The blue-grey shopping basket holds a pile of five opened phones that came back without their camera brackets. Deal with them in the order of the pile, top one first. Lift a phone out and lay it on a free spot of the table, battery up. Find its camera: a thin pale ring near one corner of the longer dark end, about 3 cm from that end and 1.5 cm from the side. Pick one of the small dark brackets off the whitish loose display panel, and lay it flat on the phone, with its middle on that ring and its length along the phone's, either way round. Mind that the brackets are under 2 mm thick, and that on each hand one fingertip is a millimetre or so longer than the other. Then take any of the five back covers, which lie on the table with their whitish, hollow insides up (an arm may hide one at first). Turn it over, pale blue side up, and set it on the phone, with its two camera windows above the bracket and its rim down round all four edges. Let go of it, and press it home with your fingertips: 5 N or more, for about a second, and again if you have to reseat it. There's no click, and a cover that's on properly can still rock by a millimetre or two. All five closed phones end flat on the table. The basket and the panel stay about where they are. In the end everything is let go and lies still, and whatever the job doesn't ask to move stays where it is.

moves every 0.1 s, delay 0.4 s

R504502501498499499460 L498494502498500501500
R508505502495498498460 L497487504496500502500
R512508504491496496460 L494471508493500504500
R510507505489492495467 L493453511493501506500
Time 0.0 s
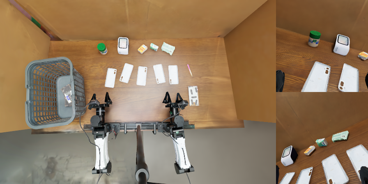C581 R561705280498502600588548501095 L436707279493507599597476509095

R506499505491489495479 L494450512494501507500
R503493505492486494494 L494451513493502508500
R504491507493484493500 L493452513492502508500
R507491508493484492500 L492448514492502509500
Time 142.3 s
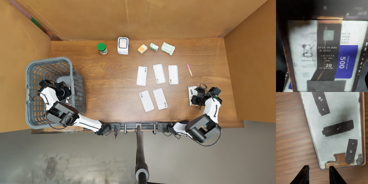C581 R612745268496600505598504481024 L362745280501600499590499543095

R520501502500500496500
R518501502500500497500
R517500502500500496500
R518500502500500496500
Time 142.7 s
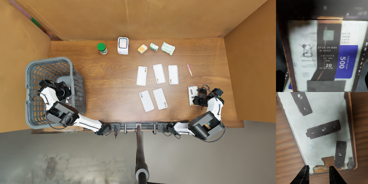C581 R617748267496600504597505478024 L362745280501600499590499543095

R518500502500500496500
R517499502500500497500
R514497502501499497500
R513495503501499497500
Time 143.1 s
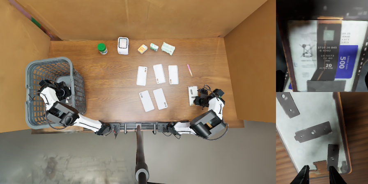C581 R619750267496600503597505477024 L362745280501600499590499543095

R511494503501498496500
R511494503501498496500
R511494503501498497500
R510495502501499497500
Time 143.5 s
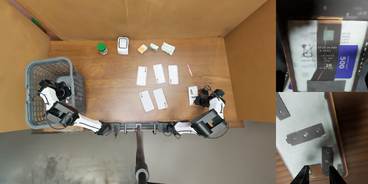C581 R621752266496600503597505475024 L362745280501600499590499543095

R509495502
R505498500
R503498501
hold
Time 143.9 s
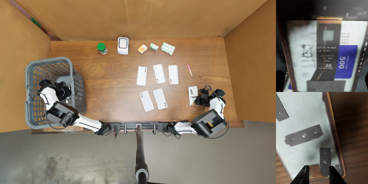C581 R622751267497600504597504476024 L362745280502600499590499543095

hold
hold
hold
L500500500500499500494
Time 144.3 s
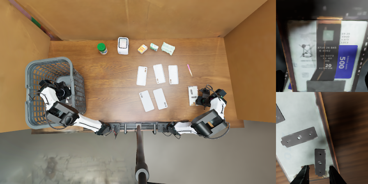C581 R624751267498600504597503477024 L362745280502600499590499543095

L500500500500499500494
L500500500500500500487
L500500500500500500487
L500500500500499500487
L500500500500500500487
L500500500500500500487
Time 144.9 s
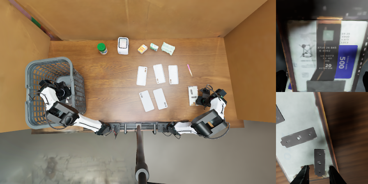C581 R624750267499600504597502477024 L362745280502600499590499543087

L500500500500500500494
L500500500500500500494
L500500500500500500494
L500500500500500500504
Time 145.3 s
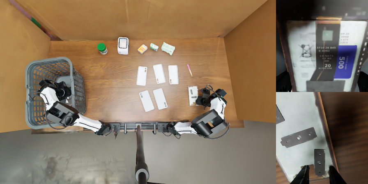C581 R624750267499600504597502477024 L362745280502600500590499543076

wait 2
L498489502502500503500
L496478503504500506500
L499463501503500504500
L501449499501500503500
L497447502503500504500
L488440510509500512500
L489435509511500514500
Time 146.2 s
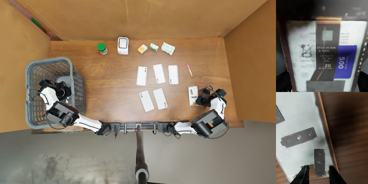C581 R624750267499600504597502477024 L362745280502600499590498543076

L493428506512500515500
L492438507511500514500
L493438507511500514500
L494438505511500514500
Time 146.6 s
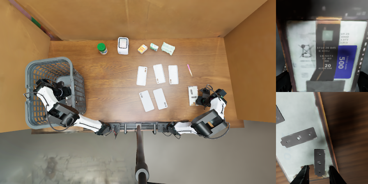C581 R624750267499600504597502477024 L364737279504600497590497543076

L495433505512500515500
L495439505512500514500
L496436505512500515500
L497435503512500515500
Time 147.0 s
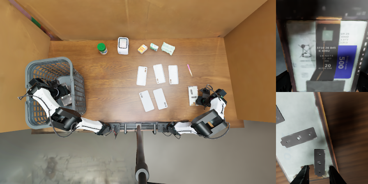C581 R624750267499600504597502477024 L363724279496600504590502543076

L497430503513500516500
L498438503512500514500
L499437503512500514500
L500436502512500514500
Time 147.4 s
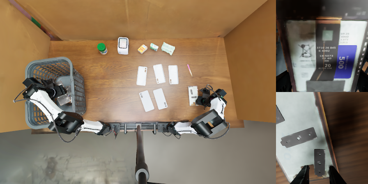C581 R624750267499600504597502477024 L363713280488599510590506544076

L500430502513500516500
L500437501512500515500
L504435501512501515500
L507434501512501514500
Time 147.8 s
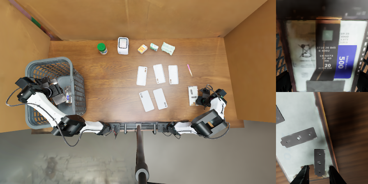C581 R624750267499600504597502477024 L362701280480597517589510544076

L508433502513501515500
L517431505514503515500
L526433507514505513500
L526443508512505511500
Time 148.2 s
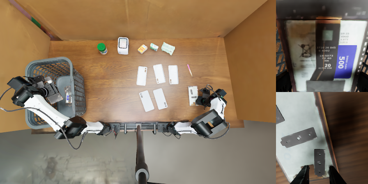C581 R624750267499600504597502477024 L361689281472593523588515545076

L532451510512506509500
L539458511511507507500
L540462511510507506500
L544466511510508504500
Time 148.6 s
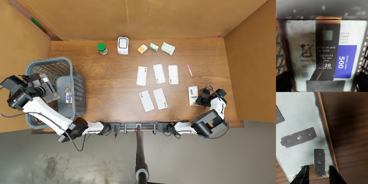C581 R624750267499600504597502477024 L364677282466589531588519544076

L546473510509508503500
L549478511508509501500
L538481507507506501500
L537483507507506500500
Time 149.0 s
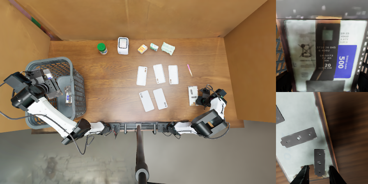C581 R624750267499600504597502477024 L374670287466586538591519537076

L540485507506506500500
L548484509507508500500
L537483504507506500500
L536482503507505500500
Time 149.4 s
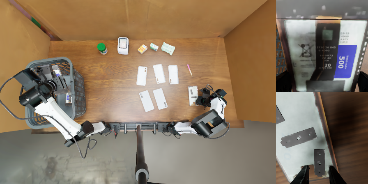C581 R624750267499600504597502477024 L386668291471585544594517529076

L539484505507506500500
L546485508506508499500
L534485503506505500500
L532487500506504500500
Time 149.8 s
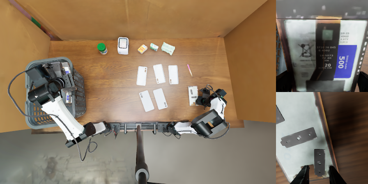C581 R624750267499600504597502477024 L398668296478585547597514520076

L536491499505505500500
L539492500505507500500
L537498498504507501500
L534504494503506501500
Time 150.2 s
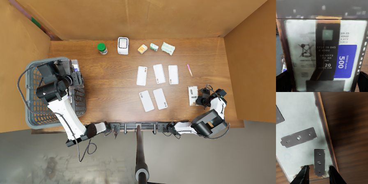C581 R624750267499600504597502477024 L410669300485586549599511512076

L529504491502505501500
L524507487501505502500
L521511485500505503500
L521516483499505503500
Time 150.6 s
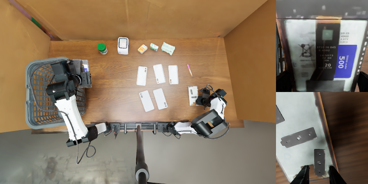C581 R624750267499600504597502477024 L423673301492587548600508501076

L519518483499505503500
L517520482498505503500
L517521481498505503500
L512511486500503503500
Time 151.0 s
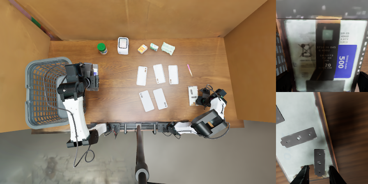C581 R624750267499600504597502477024 L432681298497591542599507492076

L512511487500503502500
L512514486500503503500
L516521483498505503500
L511513487500503502500
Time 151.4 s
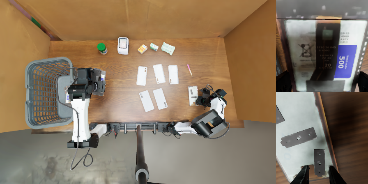C581 R624750267499600504597502477024 L438693292500595533599506484076

L511514488500503502500
L513516488500504502500
L517523484498505502500
L511515489500503502500
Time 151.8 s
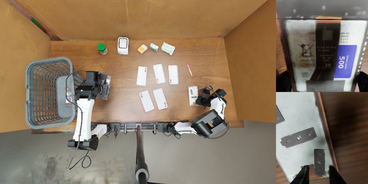C581 R624750267499600504597502477024 L443702287501597524597505478076

L511515489500503502500
L513518489499504502500
L516525485497505502500
L511517489499504502500
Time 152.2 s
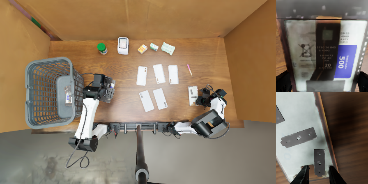C581 R624750267499600504597502477024 L448712282502599517596503472076

R500501499 L511519490498503501500
L513524490497504501500
L517532486494505502500
L512523489496504502500
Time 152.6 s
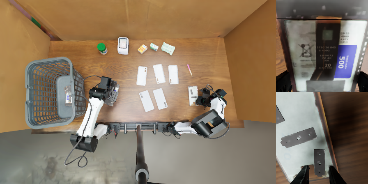C581 R624750267499600504597502477024 L453720278502599510594502466076

R500503498499500501500 L511523491497503501500
R500505497 L511527493498503500500
R500506497498500502500 L511530491497503501500
R500508496498500502500 L508531490497502501500
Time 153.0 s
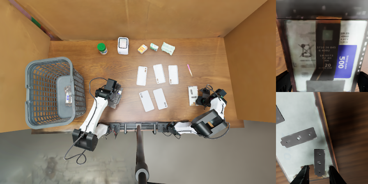C581 R624750267499600504597502477024 L457730274501600503592501461076

R500509496498500502500 L506527494
R500508496498500502500 L504524496500500500500
R499508497498500503500 L503520496
R499509497498500503500 L503516498
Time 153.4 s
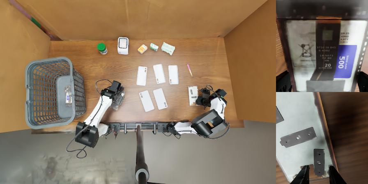C581 R624751267498600504597503477024 L460740271499600499590500457076

R499508497498500502500 L503512498
R499506498 L503509498
R499505498 L503506499
R499506498498499502500 L502506499
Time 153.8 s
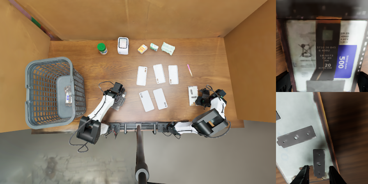C581 R623752266497600503597504476024 L461749270499600498590500457076

R498507497498499502500 L502506499
R498508497498500503500 L502507499
R498507498498500502500 L502507499
R498507498 L502504499
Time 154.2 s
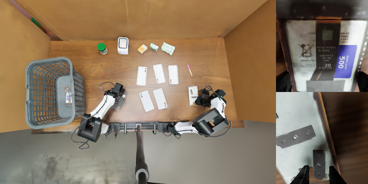C581 R623753266496600502597504476024 L461752270499600498590500457076

R499505498 L502502499
R499504498 L502500500
R499504499 L502500500
R499504499 L502500499
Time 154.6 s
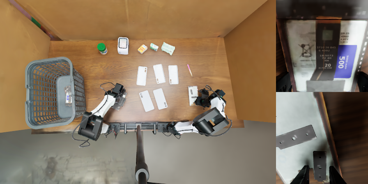C581 R623754266495600501597505476024 L461755270499600497590500457076

R499504499 L502500499
R499503499 L502499499
R499503499 L501499499
R499503499
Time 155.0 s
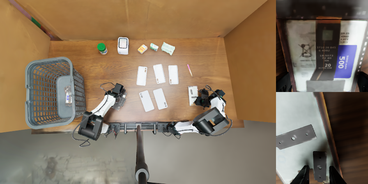C581 R623755265494600500597505476024 L461755270499600498590500457076

R499503499
R498503498
R498503498
R498503498
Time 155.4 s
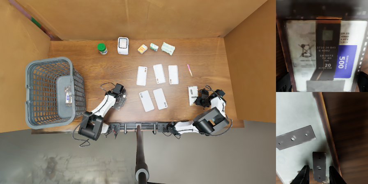C581 R623755266495600500597505476023 L461755270499600498590500457076

R498503498
R498503498499500501495 L499499500500500500520
R498503498499500501495 L500499500500500500520
R498503498499500501492 L500499501500500500512
R497503498500499502492
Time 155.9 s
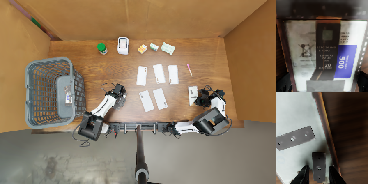C581 R623755266494600500597505476023 L461755270500600498590500457076

R496503498500500502493
R497503498499500501494
R497503498499500501495
R497503498499500501495
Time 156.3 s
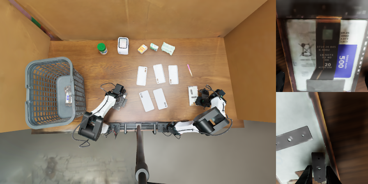C581 R624755265495600500597505476015 L461755270500600498590500457095

R497503498500500501506 L501493504
R497503498 L502488506
R497503498 L504484510
R497503498 L505486514504500498500
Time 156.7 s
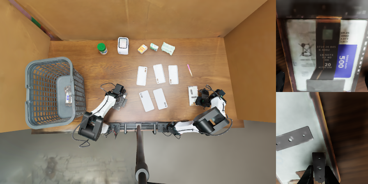C581 R624755265495600500597505476013 L461755270500600498590500457095

R497503498 L505487513503500499500
R497503498 L504488510
R497503498 L505488511
R497503498 L505488511
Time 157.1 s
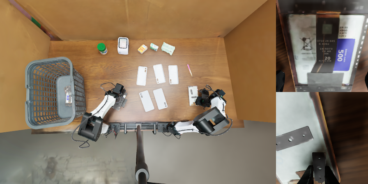C581 R624755265495600500597505476013 L461753269499600497590500457095

R497503498 L505488510
R497503498 L505488510
R497503498 L504491509
R497503498 L504493508503500499500
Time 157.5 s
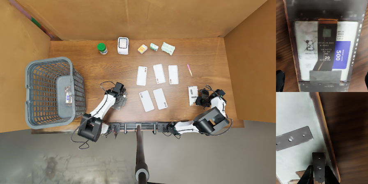C581 R624755265495600500597505476013 L462750271499600497590500457095

R497503498 L503494507
R497503498 L503495507
R497503498 L503495506
R497503498 L503496506
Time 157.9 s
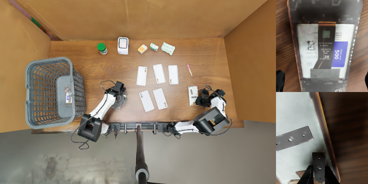C581 R624755265495600500597505476013 L462748272499600497590500457095

R497503498 L503496506
R497503498 L502497504
R497503498 L501498502
R497503498
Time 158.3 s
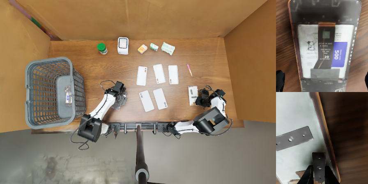C581 R624755265495600500597505476013 L462748272499600498590500457095

R497503498
R497503498
R497503498
R500493500502499499500 L496494501501502499500
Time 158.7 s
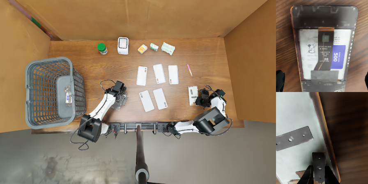C581 R624755265495600500597505476013 L463747273500600499590500457095

R503483503504499496500 L493488502502503498500
R505476505506499493500 L487476504505506496500
R508469507508500491500 L481468506507509495500
R508466507509500491500 L482468506508511494500
R500467505507500493500 L483467507508513494500
R492468502505500495500 L482468505507514493500
R485468500503500497500 L481465506508515493500
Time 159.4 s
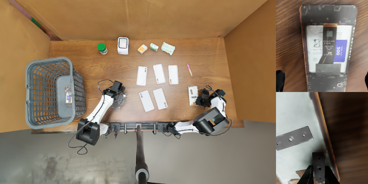C581 R624753266496600501597504476013 L460742274501600502590500456095

R488474500503500498500 L489476505506513494500
R477482500502501498500 L491476504506513494500
R465487499502502498500 L488474503505513494500
R454488497502502499500 L484467505508514493500
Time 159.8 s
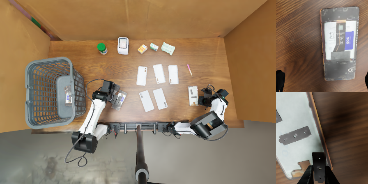C581 R625746267502600505597499476013 L453729276507599511586500450095

R466489497502503499500 L490475507507512494500
R466490496502504499500 L491475506507513494500
R461492495501504499500 L489473504507514493500
R454492495501503499500 L484466506509514493500
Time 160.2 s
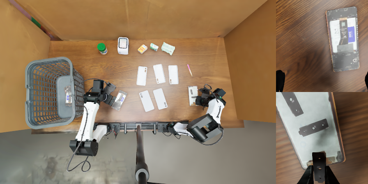C581 R617743267502600505597499476013 L447720276512598516582499443095

R468492496502504499500 L491475506508513494500
R468493494502505499500 L492475507508514493500
R463494493501505499500 L489474506507514492500
R455493493502504499500 L485468509509514492500
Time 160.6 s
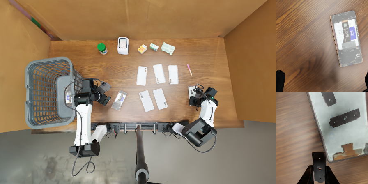C581 R605743266502600505597500476013 L442710278518596522577500437095

R468494494502505499500 L491478509508513493500
R468495493501506500500 L498491507505511495500
R464496493501506500500 L502500505502508496500
R457496492501505500500 L502503504500505496500
